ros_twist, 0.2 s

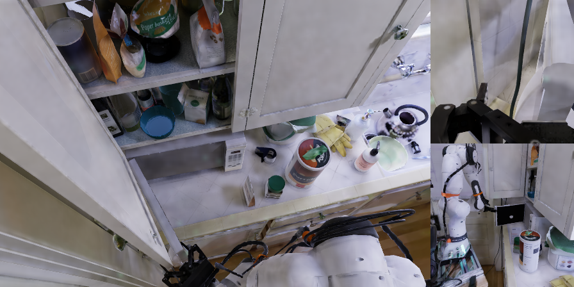R 438 316 206, 94 12 -31, 13 -99 0, 84. Camera 223 304 1314, 35 -29 -89, -64 -77 0

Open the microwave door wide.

twist: {linear: {x: -0.004, y: -0.002, z: -0.002}, angular: {x: 0.00, y: 0.00, z: 0.00}}
gripper: {position: 0.084}
